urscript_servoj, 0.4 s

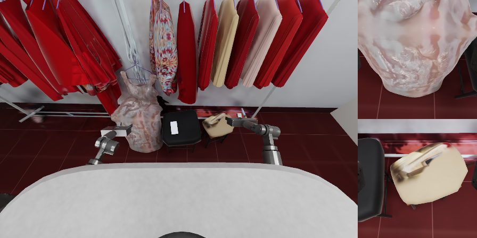R joints 110 -77 -86 -78 18 54 -9, 601 -421 362, 71 2 -70, 0 -100 -3, 94. L joints -81 -88 104 -100 15 45 -20, 558 426 331, 74 0 -67, 0 -100 0, 94. Torso joints 343. Base. Camera 65 2 1154, 56 0 -83, 0 -100 0
servoj([1.9155, -1.3466, -1.4928, -1.3541, 0.3226, 0.9378, -0.1515]) # right
rq_move(1) # right
servoj([-1.4104, -1.5437, 1.8093, -1.7463, 0.2654, 0.7812, -0.3482]) # left
rq_move(0) # left
set_torso([0.343])
set_base([0.000, 0.000, 0.0000])

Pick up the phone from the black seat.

set_base([0.020, 0.002, 0.0000])
